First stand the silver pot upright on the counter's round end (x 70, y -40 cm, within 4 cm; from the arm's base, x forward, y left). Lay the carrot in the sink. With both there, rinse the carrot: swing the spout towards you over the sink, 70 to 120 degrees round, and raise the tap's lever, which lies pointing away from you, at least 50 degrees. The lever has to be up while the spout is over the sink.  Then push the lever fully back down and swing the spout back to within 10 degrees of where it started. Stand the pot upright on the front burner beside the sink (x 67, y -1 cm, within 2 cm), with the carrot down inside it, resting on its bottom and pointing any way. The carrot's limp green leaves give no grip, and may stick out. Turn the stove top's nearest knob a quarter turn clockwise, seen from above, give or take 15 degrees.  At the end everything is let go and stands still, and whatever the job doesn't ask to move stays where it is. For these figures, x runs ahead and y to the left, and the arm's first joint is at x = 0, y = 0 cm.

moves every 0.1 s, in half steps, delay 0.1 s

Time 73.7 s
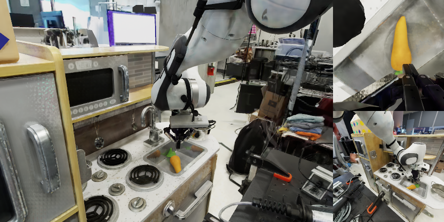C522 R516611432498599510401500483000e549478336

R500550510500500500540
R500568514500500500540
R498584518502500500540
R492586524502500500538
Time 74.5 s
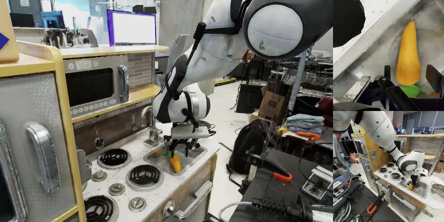C522 R518624432499600508401501483055e550488339

R482546522
R484542520
R486540518
R486540516
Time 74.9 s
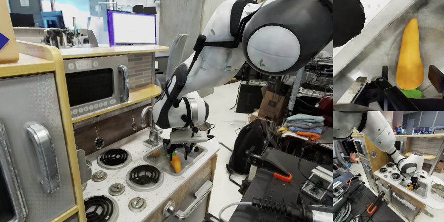C522 R517628433499600509402501483058e551493340

R488542516
R490542514e522548516
R490538512e522544516
R492532514
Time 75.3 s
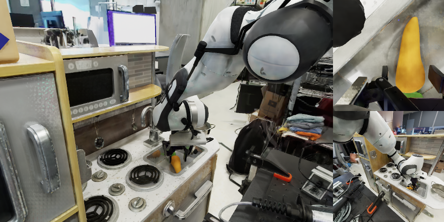C522 R517631433499600509401500483058e552496340

R492524516
R492522516
R492520514
R494522512
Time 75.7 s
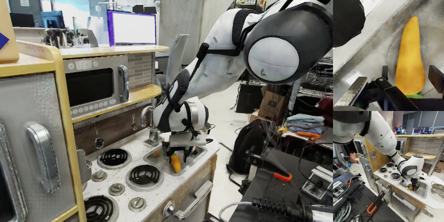C522 R516632434498600508401500483058e553497341

R494518512
R492512512
R490502510
R490496508
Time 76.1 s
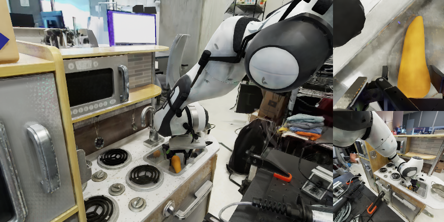C522 R517635434499600509401501483058e554500342

R492494504
R498494500
hold
R504498498
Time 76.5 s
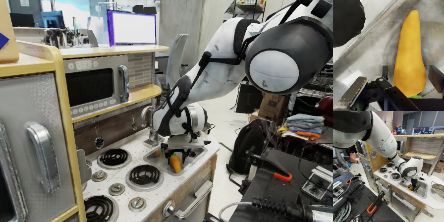C522 R515635435498599510401500483058e555501342

R504498496
R504498496
R504498496
R504498496
R504498496
R504498496
R502498496
R502498498
R500496498
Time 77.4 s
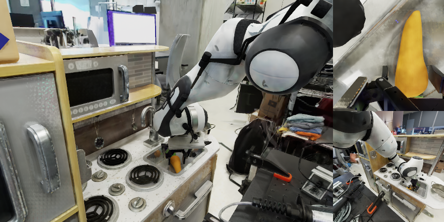C522 R516635435499599510401500483058e555501342

R498496498
R498496498
R498496498
R500496498500500500460
R500498498500500500460
R500498498500500500460
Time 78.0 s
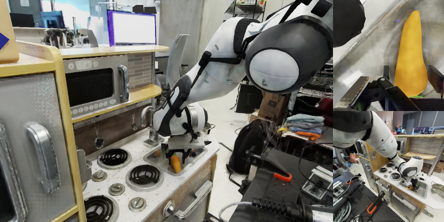C522 R516635435498599510401500483051e555501342

R500500498500500500460
R500500498500500500462
R500502498500500500466
R500502500500500500466
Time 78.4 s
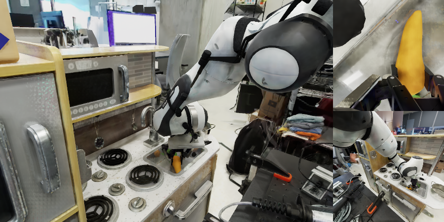C522 R516634435498599510401500484034e555500342

R500500500500500500466
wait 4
R500472502
R500442502
R500402500504496502490
R500368498508490504490
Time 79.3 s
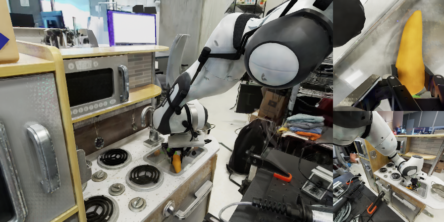C522 R515631436498599511401500484034e554497342

R506346494512486506490
R512334490514482508490
R524336500516480510490
R534342510518478512490
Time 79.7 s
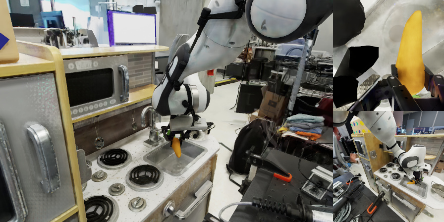C522 R514611439494598519403499477034e552480339

R544378528518480510490
R552410544516482510490
R554436558516484510490e566448539
R542462550512488508490e554472538
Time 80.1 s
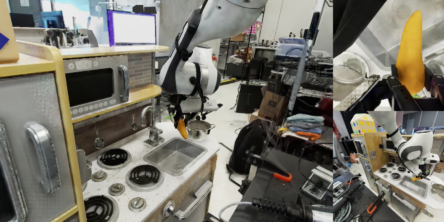C522 R519592444488595528406498467034e556463339

R540478560510488506490
R541486572512488504490
R543490586514486504490
R533494576512488504490
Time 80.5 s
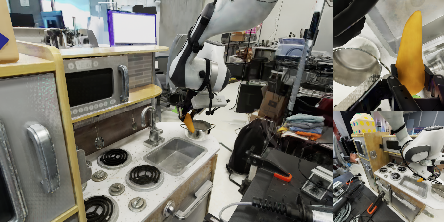C522 R526588451484593533407497462034e563461344

R535498586512490506490
R535502596514490506490
R537506604516488506490
R533512594514490504490
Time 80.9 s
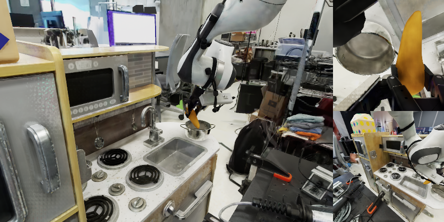C522 R531586459480591536409497458034e569462349

R531516590514492502490
R525516582512492502490
R519516576512494502490
R517516570512494502490
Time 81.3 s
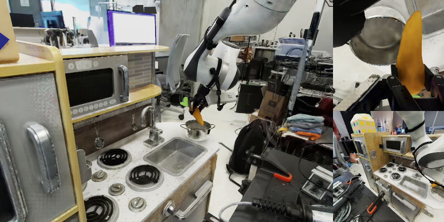C522 R536586468478589539411498454034e574465353

R517514564510494502490
R516514558510496502490
R514512554508496502490
R514512552508496502490
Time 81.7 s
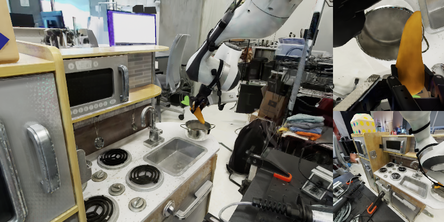C522 R538587473476588541412499452034e577468355

R514512550508496502490
R514512548508496502490
R512514544506498502490
R510512538506498500490
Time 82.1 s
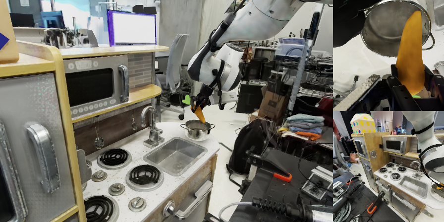C522 R539587476475587543413499451034e578470357

R508512534
R506512530
R506512530
R508512528
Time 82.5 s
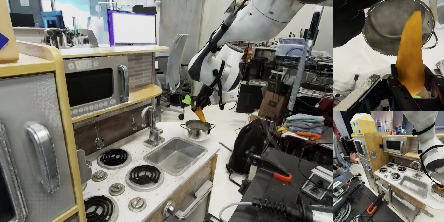C522 R540587477475587543413499451034e579471357

R506510528
R504502524
R498494520
R494490512
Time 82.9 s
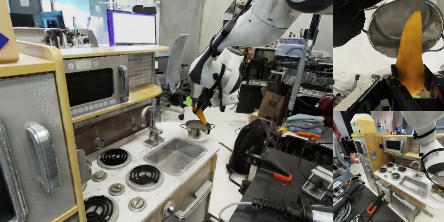C522 R541590479476586544413500451034e579474358

R492490504
R494494498
R498498494
R500500492
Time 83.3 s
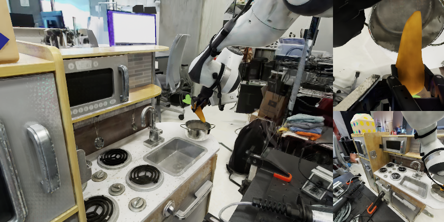C522 R540588481475586545413501451034e579476358

R502500494
R502500494
R502500494
R502500494
R502500494
R502500494
R502498496
R502498496
R502498496
R502498496
R502498496
R502496498
R502496498
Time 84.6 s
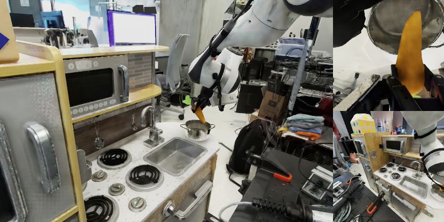C522 R540589480475586544413500450034e579475358

R500496500
R500496500
hold
hold
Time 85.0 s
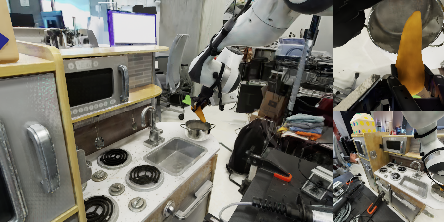C522 R540588480475586545413500450034e579475358

hold
R500526498
R502550498
R500562500
R498570504
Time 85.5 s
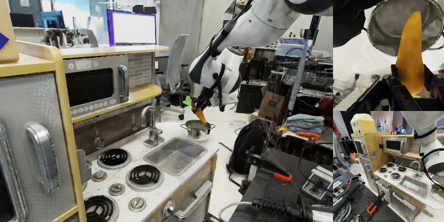C522 R541591479475587543413500450034e579475358

R496568512
R492564522506500504490
R490558528508502504490
R492552530508502504490
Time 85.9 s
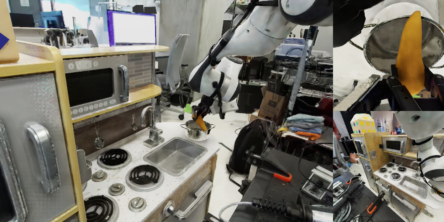C522 R541599476476588541413500450034e579480359

R494550528508502504490
R496542526508502504490
R496538524508502504490
R496534524508502504490
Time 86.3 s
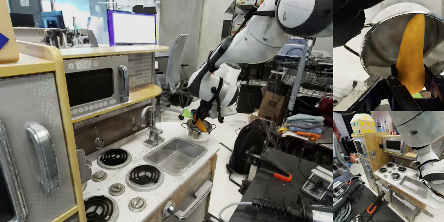C522 R541604477476588541414500450034e579485359

R496530526508502504490
R496530526508502504490
R496530526508502504490
R496524526508502504490
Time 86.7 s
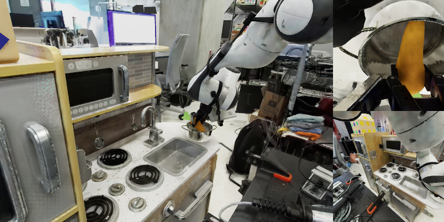C522 R541607477476588541414500450034e579488359

R496520526508502504490
R496514524508502504490
R496510524508502504490
R496510524508502504490
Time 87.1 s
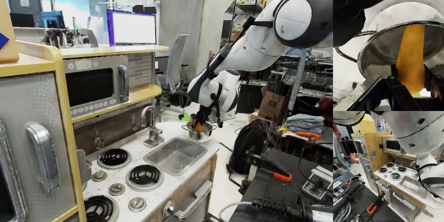C522 R541608477476588541414500450034e579490360

R496510524508502504490
R498508522506502504490
R496502520506502504490
R494494518506502502490
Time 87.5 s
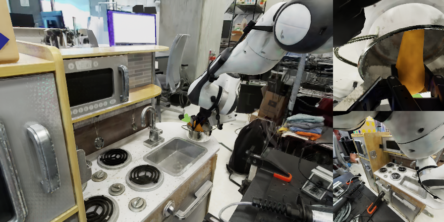C522 R541611478475587543413500450034e580493360

R492488512
R492488506
R494492500
R498496496
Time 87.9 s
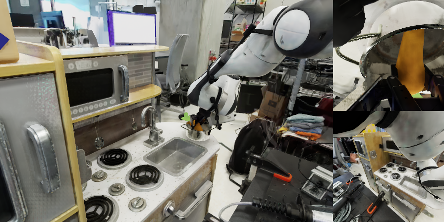C522 R541610481475585545413500451034e580495360

R500500494
R500500494
R500500494
R502500494
R504500494
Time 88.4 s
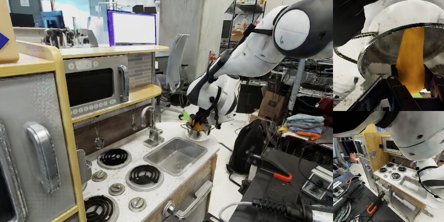C522 R540610481474585545413500451034e580495360

R506500496
R506500496
R506500496
R504500496
R502498498
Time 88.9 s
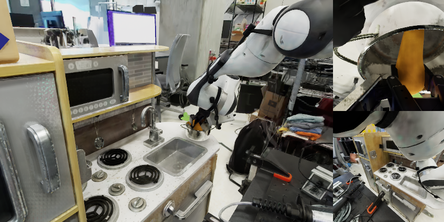C522 R540610480475586545413501451034e580495360

hold
R500496498
R500496498
hold
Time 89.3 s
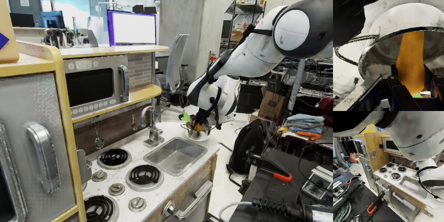C522 R541610480475586545413501451034e580495360

hold
hold
hold
hold
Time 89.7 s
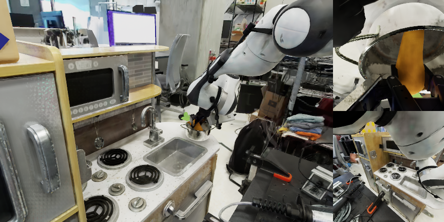C522 R541610480475586545413501451034e580494360

R500502500498500502516
R500500500500500502516
R500500500500500502516
R500500500500500502510
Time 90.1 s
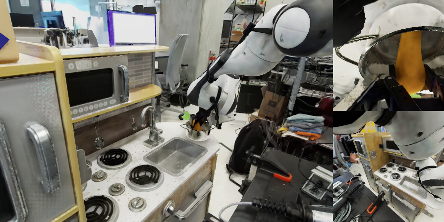C522 R541610480475586545413501451044e580494360

hold
hold
hold
hold
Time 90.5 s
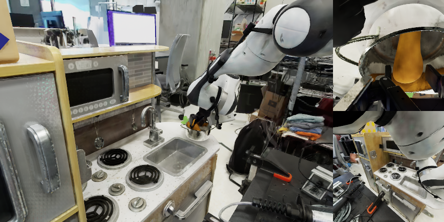C522 R541610480475586545413500451050e580494360

hold
hold
hold
hold
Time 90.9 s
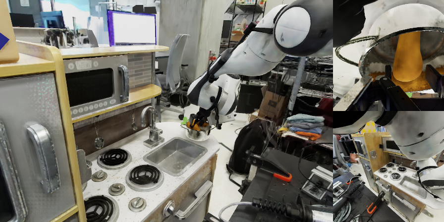C522 R541610480475586545412500452050e580494360

R506478490
R512456478
R516430464496490492500
R516410454490482486500
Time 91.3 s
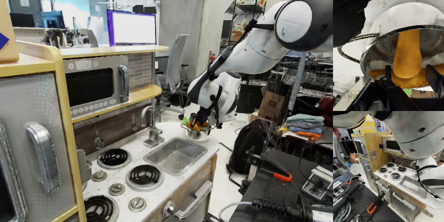C522 R541607479475585546413500451050e580490360

R493418438484474480500
R473436424480468476500
R461474420478464472500
R457506422480464468500
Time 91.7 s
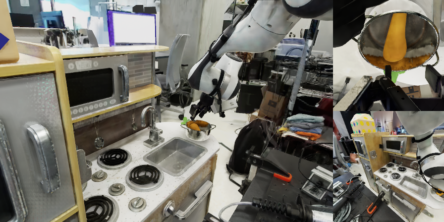C522 R538595473475589538419502441050e579476358

R474540444482466470500
R492558466484470472500
R506554488488478478500
R512554508494486484500
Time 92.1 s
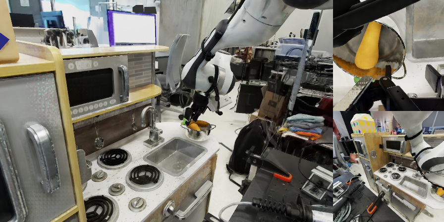C522 R532598462479594525431504427050e574473355

R508550520498492488500
R504548522500494492500
R502538522502496492500
R500534522502496494500
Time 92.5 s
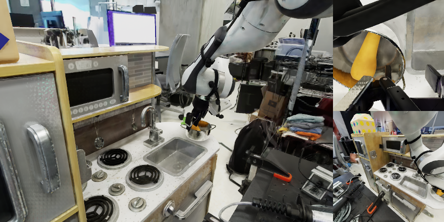C522 R533603461481596522434504425050e573476356

R500532524502496494500
R500532524502496494500
R502534524502496494500
R502534522502496494500
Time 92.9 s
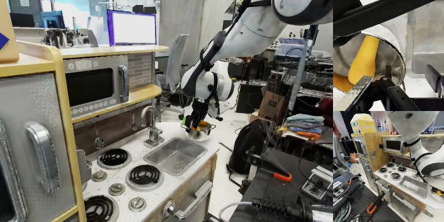C522 R533606461481596522434504425050e573479356

R504530522502496494500
R502524522502496494500
R502518522502498494500
R502514522502498494500
